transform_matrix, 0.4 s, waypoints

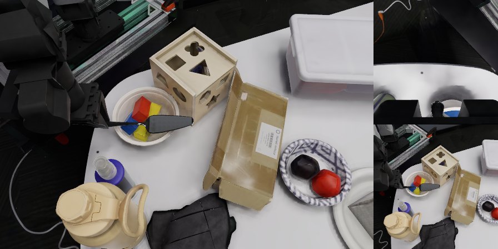R 263 -156 92, -4 -2 -100, -67 74 1, 14. Camera 563 -229 582, -30 34 -89, 75 67 0
matrix: -0.739 -0.672 -0.040 0.263 -0.672 0.740 -0.023 -0.156 0.045 0.009 -0.999 0.092; gripper: 0.014

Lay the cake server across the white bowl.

matrix: -0.728 -0.684 -0.046 0.262 -0.684 0.730 -0.022 -0.155 0.048 0.016 -0.999 0.072; gripper: 0.000
